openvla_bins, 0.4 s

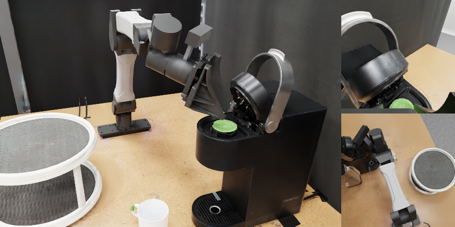R 113 -8 668, 87 46 -17, -38 41 -83, 53. Camera 603, 1 -89 -45

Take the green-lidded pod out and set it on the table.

128 136 131 127 128 127 182
